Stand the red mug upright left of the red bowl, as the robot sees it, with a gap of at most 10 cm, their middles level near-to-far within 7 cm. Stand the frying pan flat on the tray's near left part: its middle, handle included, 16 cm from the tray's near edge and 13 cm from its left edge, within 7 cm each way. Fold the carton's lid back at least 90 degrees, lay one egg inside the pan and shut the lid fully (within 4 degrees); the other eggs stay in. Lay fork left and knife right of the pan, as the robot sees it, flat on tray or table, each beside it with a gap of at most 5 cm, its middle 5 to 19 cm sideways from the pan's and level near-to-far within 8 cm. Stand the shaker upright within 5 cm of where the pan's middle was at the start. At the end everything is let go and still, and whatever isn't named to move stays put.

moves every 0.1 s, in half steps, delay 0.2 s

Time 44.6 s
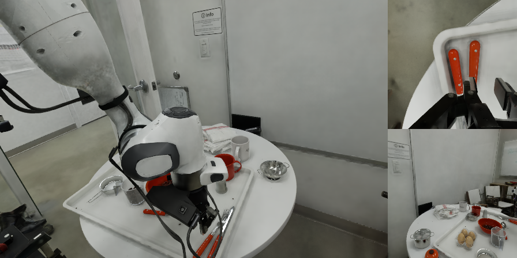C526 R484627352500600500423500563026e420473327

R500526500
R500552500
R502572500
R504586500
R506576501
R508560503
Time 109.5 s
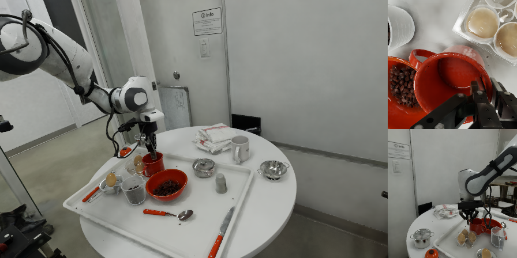C526 R440627449500598483498517598009e394501368

R503524508504506500491
R503524508504506500491
R501520508504506500491
R501514508504506500491
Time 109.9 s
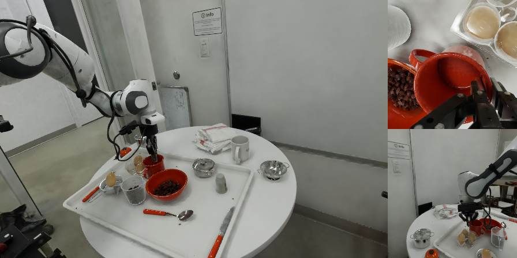C526 R440630450501599483498517598009e394503368

R501508508504508500491
R501504508504508500491
R501504508504508500491
R502504504502506500530
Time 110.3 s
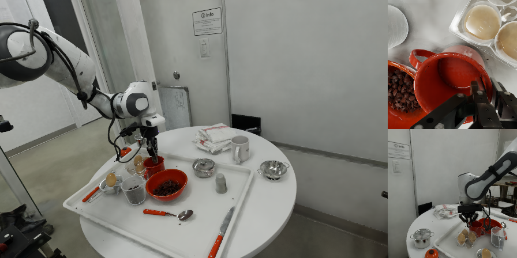C526 R440632450501599483499517599009e394504368

R502504502500504500530
R502504500500502500529
R502502500500500500520
R500502498500500500511
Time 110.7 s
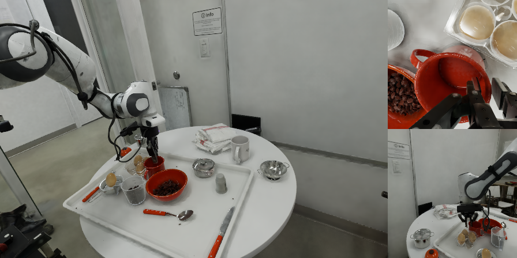C526 R440632451500599484501516599028e395505369

hold
hold
hold
hold
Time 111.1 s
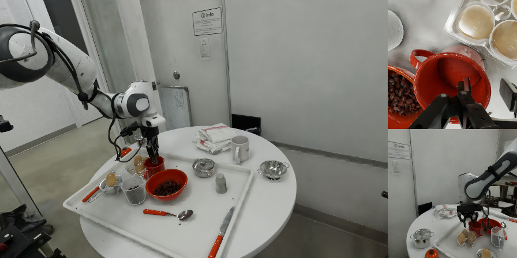C526 R440632451500599485501515599039e395504368

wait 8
R500474498
R500450498
R505424488500498500500
R509406475498496500500
R518416442498486502500
R525434414498476504500
R531452397497470506500
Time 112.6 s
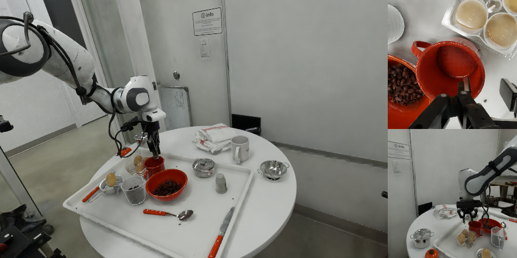C526 R444622450501599487499513599039e395498366

R536466391500468504500
R538472389500468504500
R534474393500470502500
R531476397502470502461
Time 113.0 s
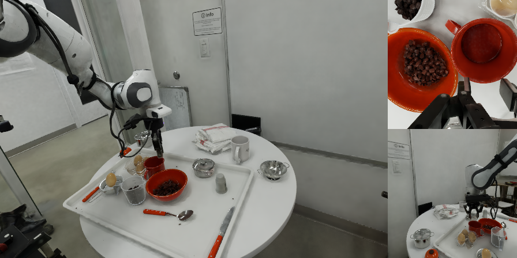C526 R451620439501599487488513598039e397490361

R529478398502472502461
R527480400502472502464
R527486402502468502473
R528490404504464504483
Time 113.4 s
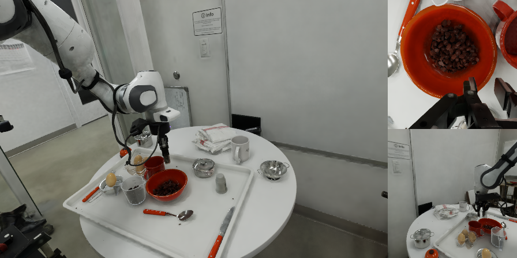C526 R459619425502599488476512596017e401484356

R526492406504460504493
R528496408504462504500
R528498410504464504500
R525500414504464504500
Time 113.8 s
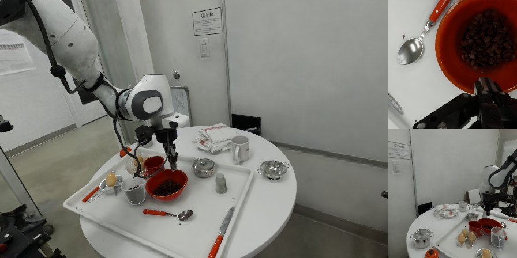C526 R466621412502599490462510592000e405480350

R525500416506464503500
R527500418506464503500
R527500418504466502500
R527500420504466502500
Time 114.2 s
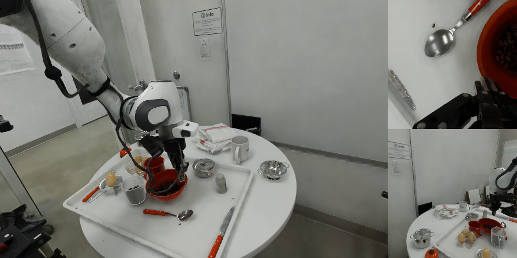C526 R474624397502600492447508584000e411478344

R529500421504466502500
R528502423506466503500
R528502423506466505500
R530502423506466505500
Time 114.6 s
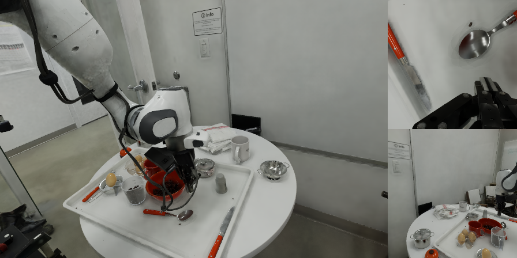C526 R480626386502600494437506577000e416478339

R532502425506466503500
R534504427506466503500
R532508429504464502500
R533510431504464502500
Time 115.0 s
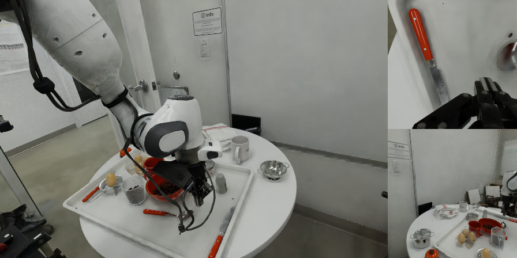C526 R487629372501600496427503568000e422478332

R535514431506466501500
R535516437506468501500
R523512456504474500500
R515524475504478500500
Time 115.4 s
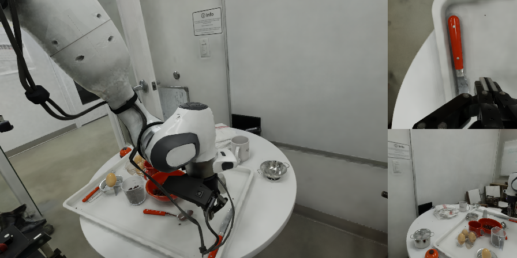C526 R494631358500600498417501556000e427479325

R509530493504482500500
R506536501504486500500
R508532505502488500500
R509530509502490500500
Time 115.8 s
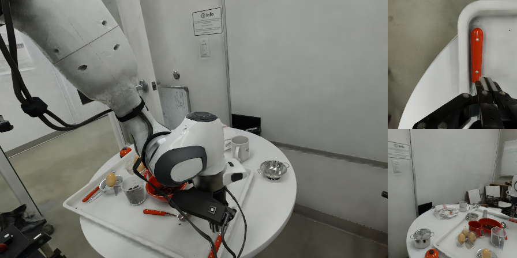C526 R495635354500600499414500552000e430481322

R509526513502490498500
R509522513502492498500
R507520513502492498500
R507520513502492498500
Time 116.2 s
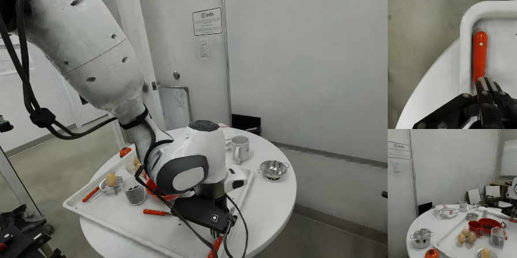C526 R495638354500600499414500551000e432483322

R509520513502494498500
R509518513502494500500
R509512513502494500500
R509506511502494500500
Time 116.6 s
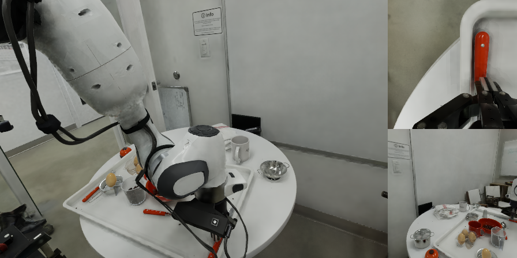C526 R495641354500600499414500551000e433485322

R507502511502494498500
R505500511502494498500
R503500510
R503500506
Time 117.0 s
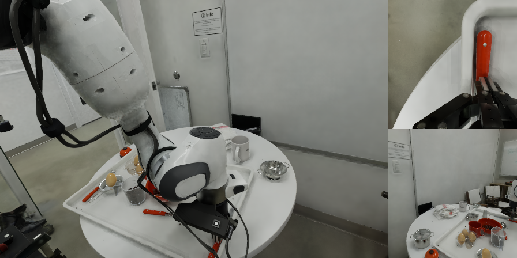C526 R496642354500600499413500550000e434487322

R502500504
hold
hold
hold
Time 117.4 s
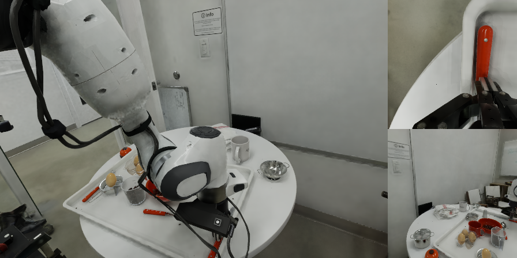C526 R496642355500600500412500548000e434487322

hold
R500508500
R500520500
R500522500
R500520500
R502512500
R500512498
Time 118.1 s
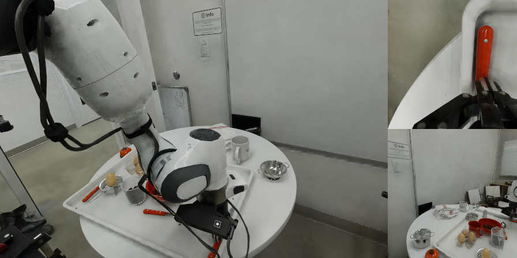C526 R496643355500600500412500548000e435488322

R500512498
R500512498
R498512502
R493512505
R489512509
R485512512
R478512518
R471512523
R463512526
R457512526
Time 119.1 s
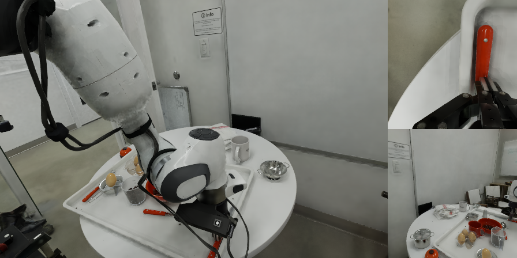C526 R496643358501600501412501547000e434488323

R453510525
R450508521
R454508513
R459506504496504504500
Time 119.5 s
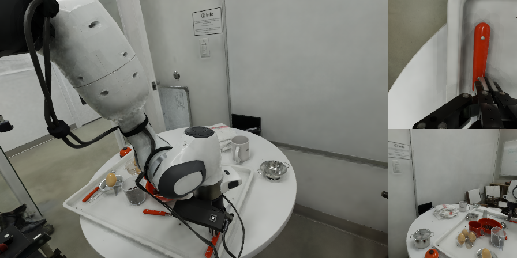C526 R494643361502600501412501547000e434488325

R476478497
R493448491
R498420484
R493400473
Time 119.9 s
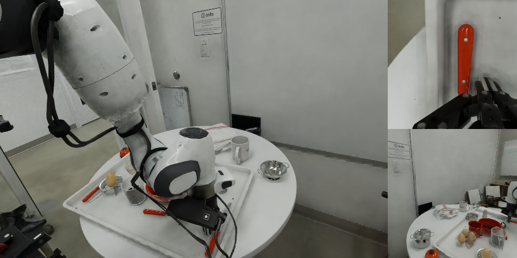C526 R490644363500600501411500546000e432487326

R480414462496504504535
R469434454495504506535
R463456454495502506533
R462470460497502506524
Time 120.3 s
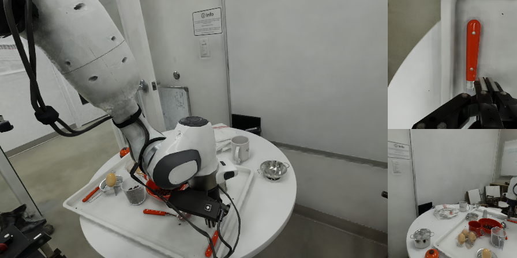C526 R493635361503600501412502548011e430482324

R465474466497500506515
R471472471498500504506
R473470475
R474468475
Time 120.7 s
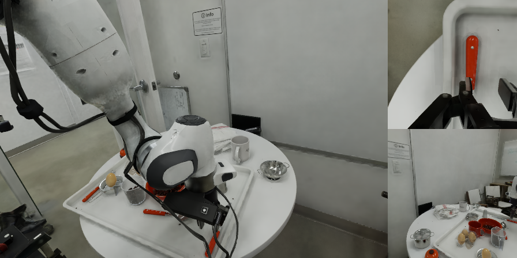C526 R490634357501600500412501548036e429479322

R476470477
R478472482
R482478484
R481482488
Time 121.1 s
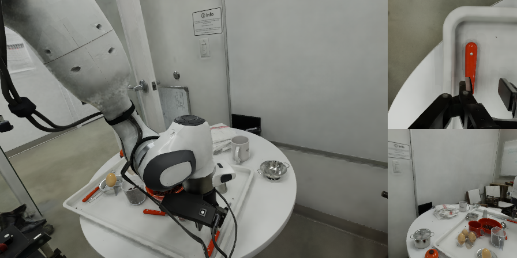C526 R489633355501600500412501548036e428478321

R483486490
R500500500
R500500500
hold
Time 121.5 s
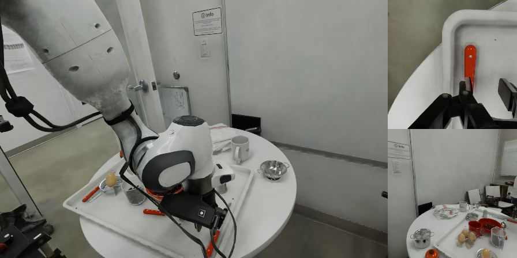C526 R489634355500600500412500548036e428478321

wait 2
R500496500
R500496500
R498496500
R498496500
R498496498
R498496498
R498496498
R498496500
R498496498
R498496498
R498496498
R498496498
R498496500
R498496498
R496498498
R496498498
R496500498
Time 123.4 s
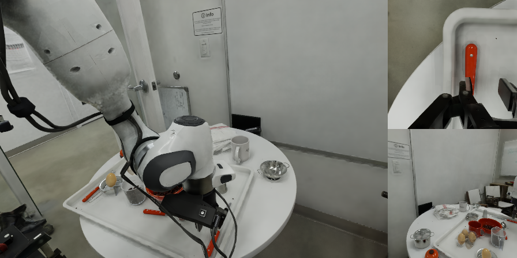C526 R489634355501600500412500548036e428478321

R496500498
R496500498
R496500498
R496500498
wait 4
R521494514500498500464
R537488526500496500464
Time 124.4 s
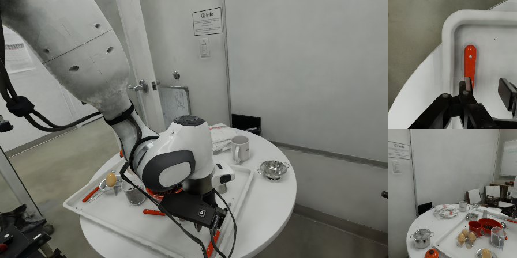C526 R489634355500600500412500548036e428478321

R541488529500496500467
R535508526500498500477
R524530521502500500486
R518546516
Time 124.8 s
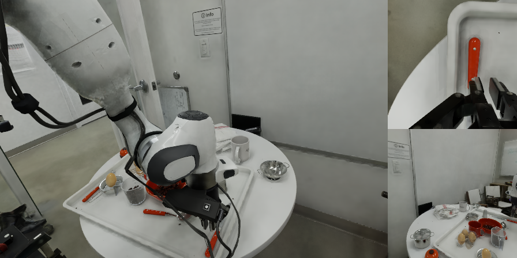C526 R492631357500600499411501547004e428478322

R517554514
R519552514
R521548514
R521542514
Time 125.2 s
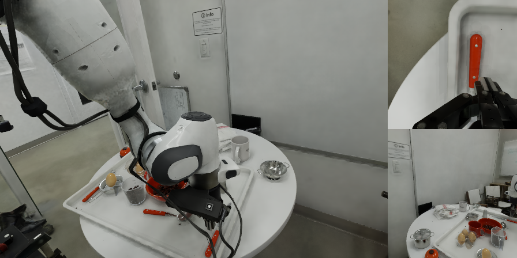C526 R492634358499600499412500547000e429480322

R521542514
R521542514
R521538512
R521534512
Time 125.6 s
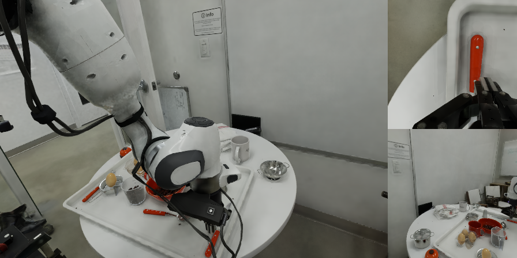C526 R492637358498600499412499547000e431483323

R521528512
R521524512
R521522512503500494500
R521522512503500494500
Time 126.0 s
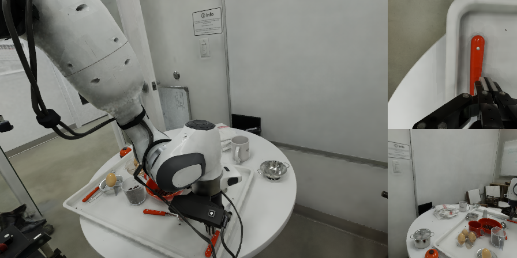C526 R492639358498600499412499547000e432484323

R517522510
R511518507
R506510503
R504502500
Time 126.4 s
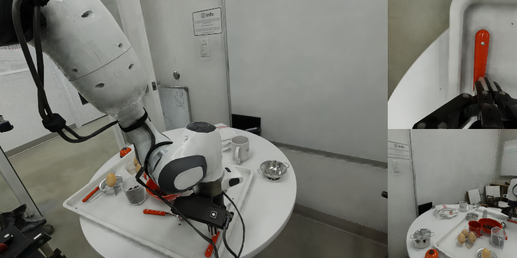C526 R494642359500600500412500547000e433486324

R502496500
R500494500
R498494500
R496496498
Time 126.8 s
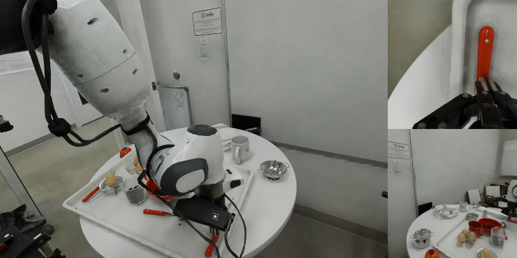C526 R495642360500600500412500547000e434487324

R496496498
R496496498
R496496498
R496496498
R496496498
R496496498
R496496498
R496496498
R496496498
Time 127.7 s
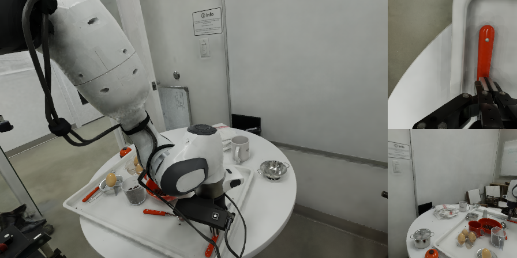C526 R495642360501600500412501547000e433487324

R496496498
R496496498
R496498498
R496498498
hold
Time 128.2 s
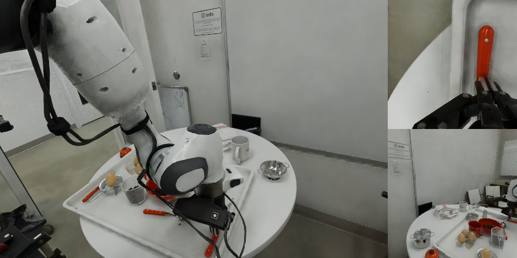C526 R495642360501600500412501547000e433487324

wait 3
R500510500
R500522500
R502524500
R502528502
R504528502
